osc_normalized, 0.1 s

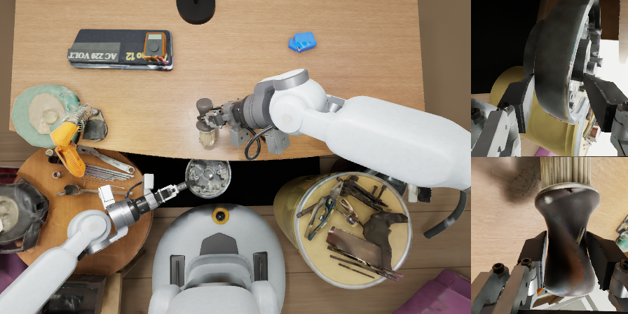R 461 27 248, 15 61 -77, -53 71 46, 37. L 274 89 108, 37 -80 -47, 20 -43 88, 47. Camera 306 -21 871, 7 -5 -100, -1 -100 5

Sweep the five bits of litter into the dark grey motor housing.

[-0.063, -0.002, -0.001, 0.000, 0.000, 0.000, 1.00, 0.000, 0.000, 0.000, 0.000, 0.000, 0.000, 0.94]
